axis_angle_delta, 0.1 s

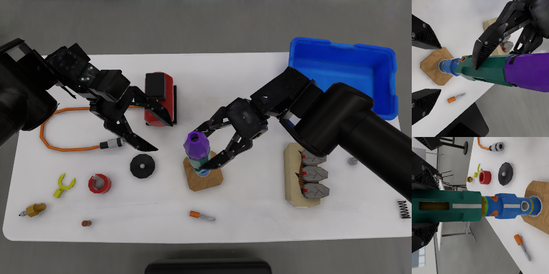R 428 19 246, -45 73 -51, -85 -52 0, 46. L 476 105 237, -35 -62 -71, -87 49 1, 59. Camera 302 -1 849, 27 1 -96, 0 -100 -1

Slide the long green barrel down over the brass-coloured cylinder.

right position: 0.0 -0.1 -1.8; rotation: -0.73 -0.48 0.49 0.5; gripper: 3.5
left position: 0.0 0.0 0.0; gripper: 6.0
